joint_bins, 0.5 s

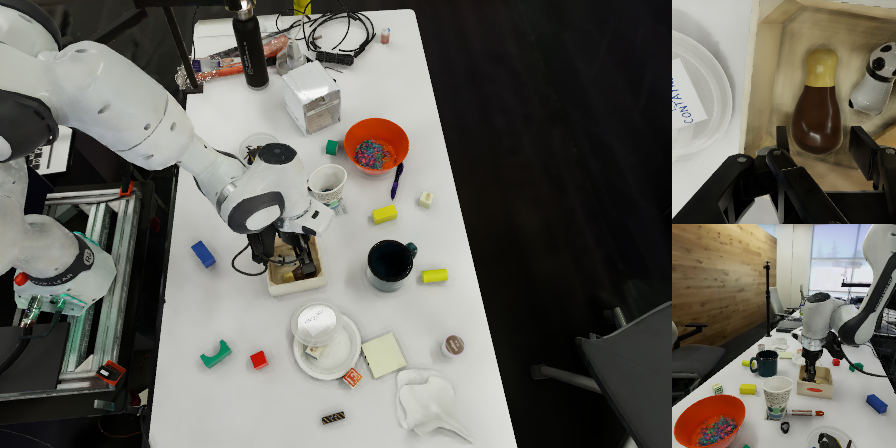R joints 7 23 -6 -134 -32 158 17, 516 -11 39, 7 -25 -97, -26 93 -26, 49. Camera 565 -399 999, 3 45 -89, 100 -8 -1

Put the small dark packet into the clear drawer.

115 96 138 133 161 87 87 99
